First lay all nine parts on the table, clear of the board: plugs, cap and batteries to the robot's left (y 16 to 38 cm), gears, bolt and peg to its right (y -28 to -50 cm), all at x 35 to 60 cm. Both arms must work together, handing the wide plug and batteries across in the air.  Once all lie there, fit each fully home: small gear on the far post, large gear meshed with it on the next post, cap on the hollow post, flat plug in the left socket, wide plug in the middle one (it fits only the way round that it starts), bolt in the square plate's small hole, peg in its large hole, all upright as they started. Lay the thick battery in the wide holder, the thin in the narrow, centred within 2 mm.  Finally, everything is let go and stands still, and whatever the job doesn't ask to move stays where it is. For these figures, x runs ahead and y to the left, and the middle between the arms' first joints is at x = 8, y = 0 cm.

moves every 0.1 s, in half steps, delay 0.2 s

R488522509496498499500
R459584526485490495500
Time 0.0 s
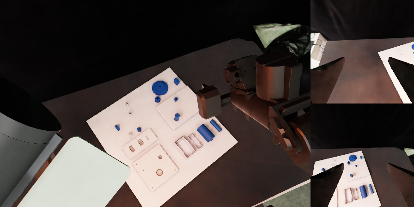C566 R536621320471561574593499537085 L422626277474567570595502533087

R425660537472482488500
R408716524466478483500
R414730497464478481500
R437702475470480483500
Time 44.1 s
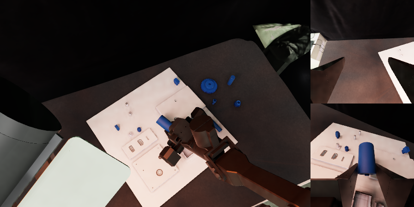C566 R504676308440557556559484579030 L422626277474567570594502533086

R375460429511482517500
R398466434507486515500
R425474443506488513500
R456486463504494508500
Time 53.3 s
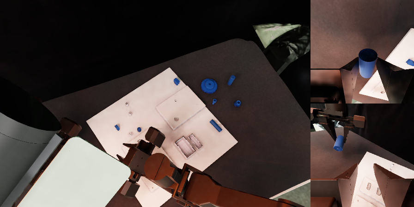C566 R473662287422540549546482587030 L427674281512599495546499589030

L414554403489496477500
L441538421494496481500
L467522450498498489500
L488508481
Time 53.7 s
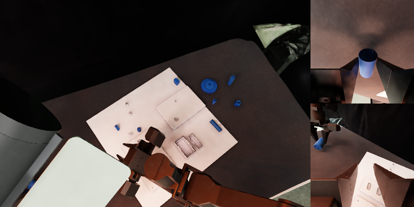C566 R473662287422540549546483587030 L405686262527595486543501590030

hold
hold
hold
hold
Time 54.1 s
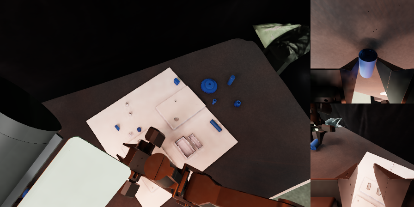C566 R473662287422540549546483587030 L402688257530594486543500590030

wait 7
L501510498
L500518500
L500516500
L500508500
L503504499
L503506499
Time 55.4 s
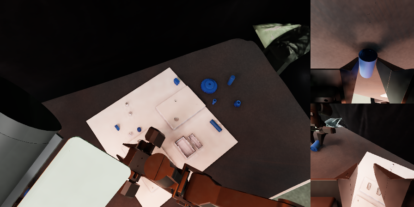C566 R473662287422540549546483587030 L402691257530594486543500590030

L503504499
hold
L503502499499500497517
L503504499499500497517
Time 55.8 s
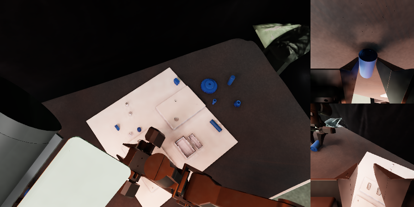C566 R473662287422540549546483587030 L402691257530594487543499590030

L500502500500500500511
hold
hold
hold
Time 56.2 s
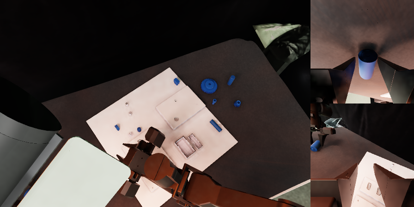C566 R473662287422540549546483587030 L402692257531594486543499590044

hold
L500492500
L500484500
L500480500
L500480500
L500478500
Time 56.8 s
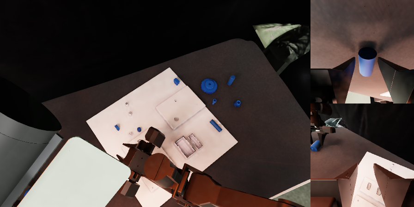C566 R473662287422540549546483587030 L402690257531594486543499590045

L500478500
L500476500
L500472500
L500472500
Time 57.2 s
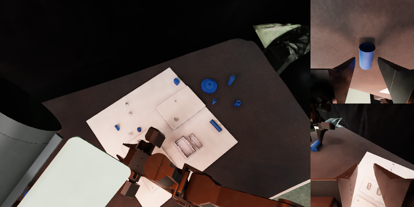C566 R473662287422540549546483587030 L402686257531594486543499590045

L500472500
L500470500
L500470500
L500484500
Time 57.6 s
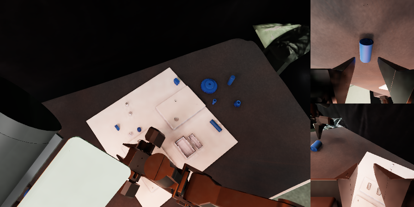C566 R473662287422540549546483587030 L402680257531594486543499590045

L500496500
hold
hold
hold
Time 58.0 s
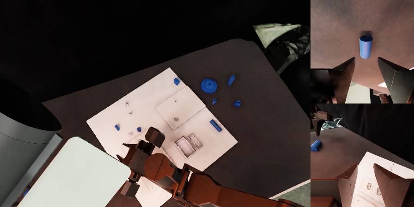C566 R473662287422540549546483587030 L402677257531594486543499590045

R504502506501502498500
R517510523499504496500
R537520545498508489500
R560530564495512483500
R581536576494514481500
R599544580490516480500
R616548578488518479500
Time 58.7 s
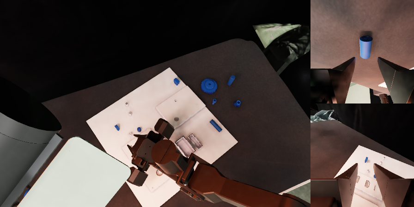C566 R482667297430548553550481584030 L402677257531594486543499590045

R630548570484518479500
R638546560481520481500
R643544547479520486500
R641542527478520490500
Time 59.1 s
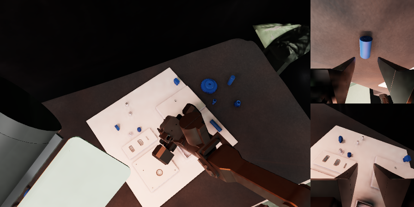C566 R506676312444561556558481579030 L402677257530594486543499590045

R631536513479518494500
R619530500480518497500
R605526493482518502500
R589520488484516503500
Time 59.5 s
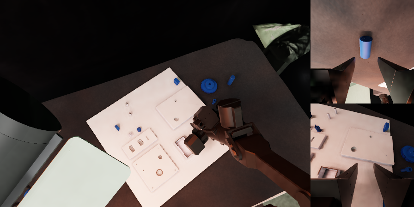C566 R533683317456573553568488573030 L402677257530594486543499590045

R571514485488512504500
R550510486490510503500
R527506491495506502500
R510500497
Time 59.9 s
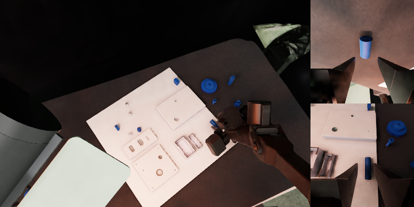C566 R550687315460577550575497566030 L402677257530594486543499590045

hold
hold
hold
hold
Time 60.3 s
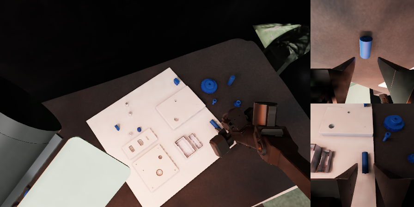C566 R552687314460577549576498564030 L402677257530594486543499590045

hold
R499506502
R500512500
R500514500
R499514497
R500514500
R499514497
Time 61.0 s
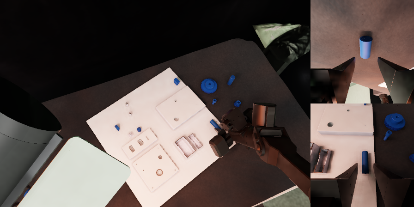C566 R552689314460577549576498564030 L402677257530594486543499590045

R498510499
R498510499
R501512498
R503510499
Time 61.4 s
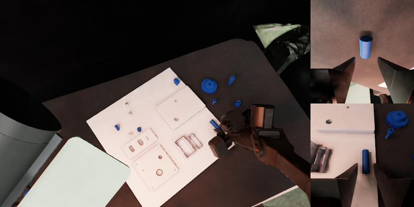C566 R552691314460577549576498565030 L402677257530594486543499590045

R501506498
hold
R500502500500500500477
R500500500500500500477
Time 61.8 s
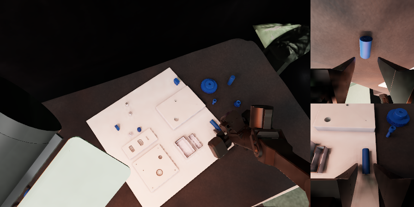C566 R552692314460577549576498565030 L402677257530594486543499590045

R500502500500500500489
hold
hold
hold
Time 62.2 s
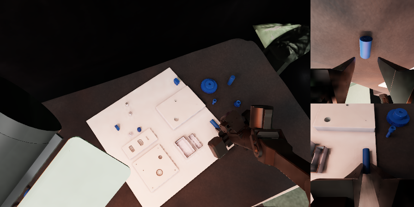C566 R552692314460577550576498565011 L402677257530594486543499590045

R501498498500500500504
R501494498
R500486500
R499478502
R499484502
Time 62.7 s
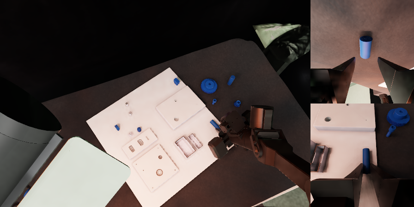C566 R552692313460577549576498565011 L402677257530594486543499590045

R499494502
hold
hold
hold
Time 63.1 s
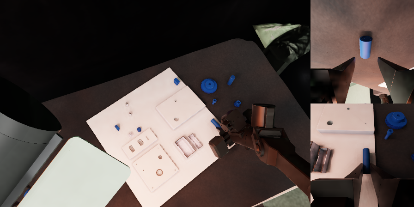C566 R552690314460577549576498565011 L402677257530594486543499590045

hold
R495498502
R482496508503496499500
R461492514506492496500
R441486517508488496500
R420480520510486495500
R400476517514484497500
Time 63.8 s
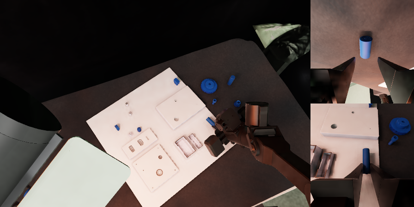C566 R547689315459577549573495568011 L402677257530594486543499590045

R384472509515484499500
R370466500516482502500
R357462485518480504500
R351458472520480509500
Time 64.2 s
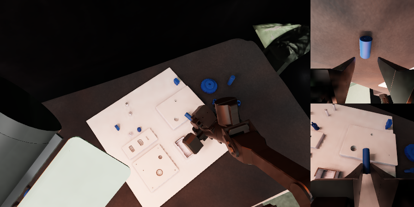C566 R526684318455573551565488575011 L402677257530594486543499590045

R350458455517482512500
R355456442516482514500
R364456428514482516500
R381460423509484516500
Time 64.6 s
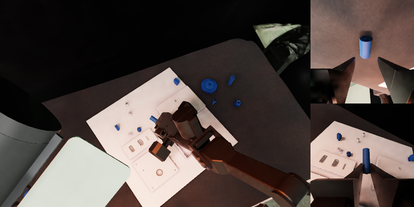C566 R497677311443564552555482582011 L402677257530594486543499590045

R398460423507486517500
R418468432505490515500
R441476445504492512500
R467484469502496507500
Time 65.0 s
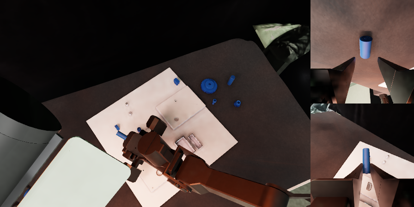C566 R474669296431554549547482586011 L402677257530594486543499590045

R489492490
hold
hold
hold
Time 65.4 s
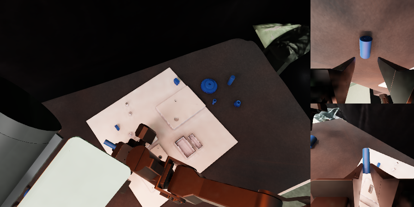C566 R468667290428550548546483587011 L402677257530594486543499590045

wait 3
L505496508499502502500
L523490532502502507500
L546482561505504515500
L575472587508504520500
L600464600513502522500
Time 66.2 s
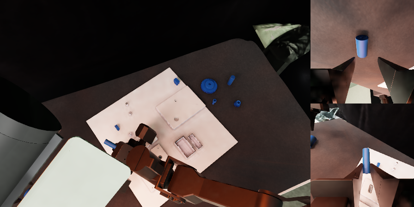C566 R468667290428550548546483587011 L405676261528595486544501590045

L625458602518502521500
L645452595523502519500
L656448581525504513500
L652450561523502506500
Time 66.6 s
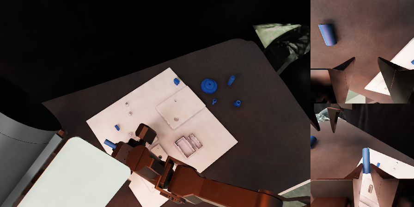C566 R468667290428550548546483587011 L427669280513599494546499589045

L638452543522500504500
L609462527519500500500
L569474514513500500500
L526490505
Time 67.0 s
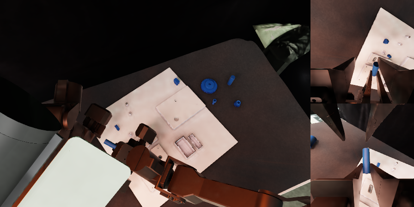C566 R468667290428550548546483587011 L456659291508599509548488587045

L504498501
hold
hold
hold
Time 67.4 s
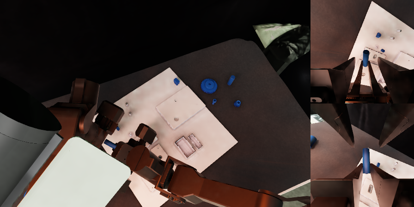C566 R468667290428550548546483587011 L462657292508599513548485587045

L503508499499500497486
L506516500499500497486
L507522498498500499495
L506522500500502500507
L504514499
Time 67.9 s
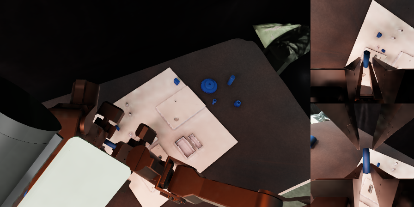C566 R468667290428550548546483587011 L462659292508599513547485587029

L502508501
L502508501
L502512501
L501512503
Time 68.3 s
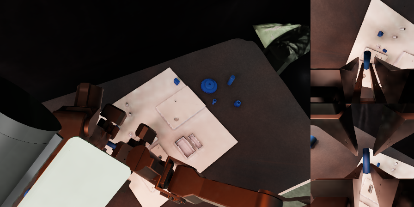C566 R468667290428550548546483587011 L463662292508599513548485586030

L502510501
L502504501
L502500501500500500478
L500500500500498500478
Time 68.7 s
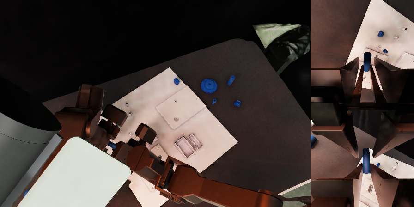C566 R468667290428550548546483587011 L464664292508599513548485586030

L500502500500500500490
hold
hold
hold
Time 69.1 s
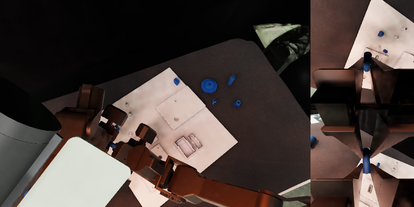C566 R468667290428550548546483587011 L464664292508599513548485586011

hold
hold
R500502500500500500518
R498498499499500502518
R501502498500500500512
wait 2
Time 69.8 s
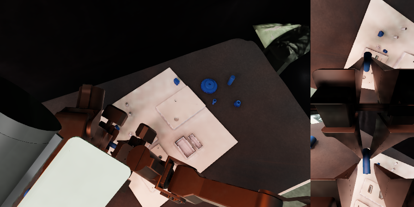C566 R468667290428550548546483587030 L464664292508599513548485586011

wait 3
R503496499
R508496495
R509494493
R508496495
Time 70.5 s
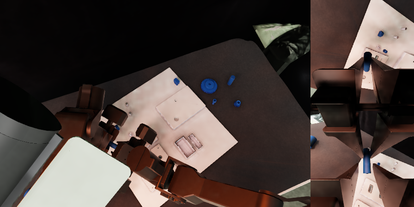C566 R468666290428550548546483587027 L464664292508599513548485586011

R505496498
R508494496 L496490499
R510490495 L492482499
R512490491 L493478502
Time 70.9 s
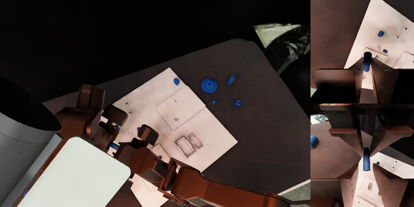C566 R469665289428550548546483587027 L464664292508599513548485586011

R512488491 L493480502
R506490496 L494490500
R503498499
hold
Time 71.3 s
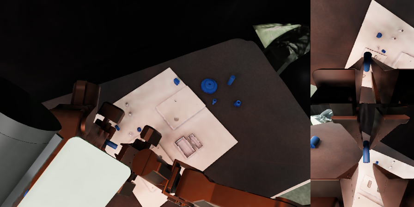C566 R471663287428550548546483587027 L462660293508599513548485587011

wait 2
L487508500496500501500
L451528495490498498500
L404554489482498498500
L365576473475498493500
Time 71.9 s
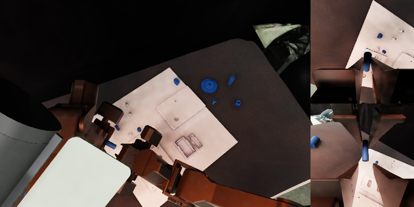C566 R472663287428550548546483587027 L460661292508599511548486587011

L347588453472498488500
L345590434473498482500
L358584421477496477500
L383572418484496475500
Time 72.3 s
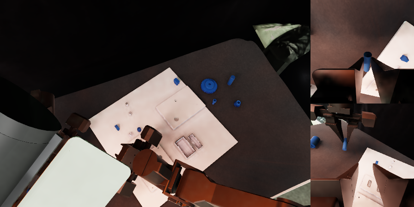C566 R472663287428550548546483587027 L433676286514599495545498589011

L416556427489496477500
L451534453495498485500
L481512481498498495500
L497504497
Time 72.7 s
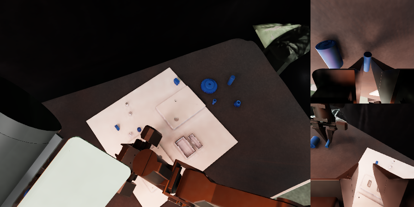C566 R472663287428550548546483587027 L412689271530594486543500590011

hold
hold
hold
hold
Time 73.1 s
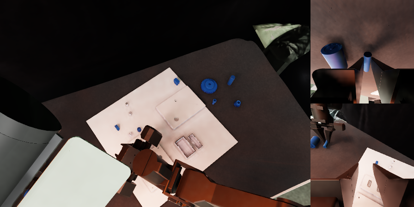C566 R472663287428550548546483587027 L411690270531594485543500590011

L500508500
L500518500
L500514500
L500508500
L502506501
L501506498
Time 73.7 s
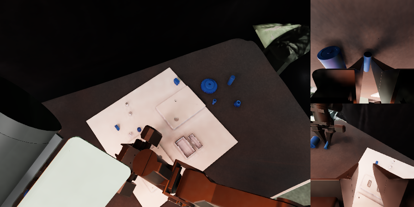C566 R472663287428550548546483587027 L410692270531594486543500591011

hold
hold
L501502498500500500517
L501502498500500500517
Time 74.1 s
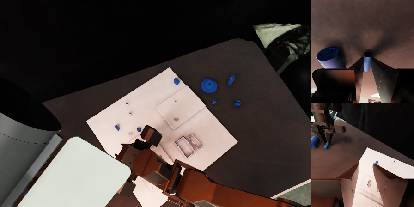C566 R472663287428550548546483587027 L410693270531594486542500591011

L503500499500500500511
hold
hold
hold
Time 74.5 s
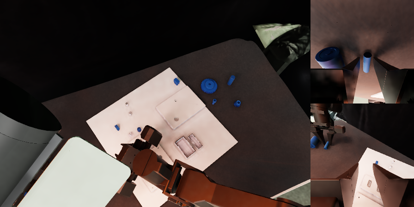C566 R472663287428550548546483587027 L411693270531594486542500591026

hold
L500494500
L500486500
L500482500
L500482500
L500476500
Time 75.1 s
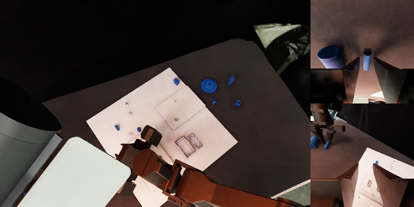C566 R472663287428550548546483587027 L411691270531594486542500591027

L500470500
L499470502
L499474502
L500474500
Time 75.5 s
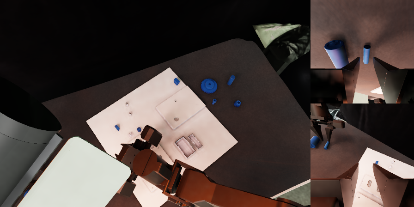C566 R472663287428550548546483587027 L411687270531594486542500591027

L500472500
L500468500
L500472500
L500484500
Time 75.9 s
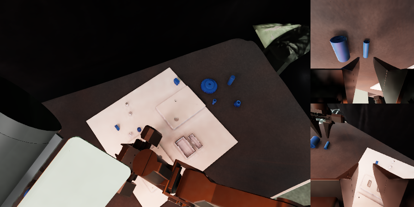C566 R472663287428550548546483587027 L411681270531594486542500591027

L500496500
hold
hold
R501502509
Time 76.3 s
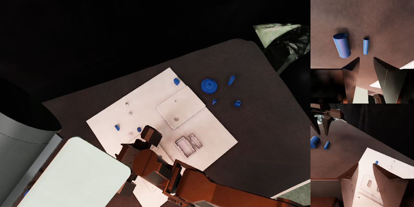C566 R472663287428550548546483587027 L411679270531594486542500591027

R505508538497506501500
R514518579496512501500
R526526616493516502500
R544534643493518502500
R568540665492522504500
